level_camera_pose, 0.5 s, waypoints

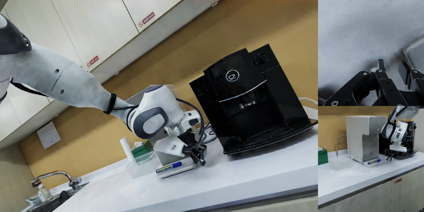R 53 247 619, 10 94 34, -56 -23 80, 30. Camera 273, 2 -3 100, 89 45 0
R513562405510594534444477580030

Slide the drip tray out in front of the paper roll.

R516563406511593534441478578030
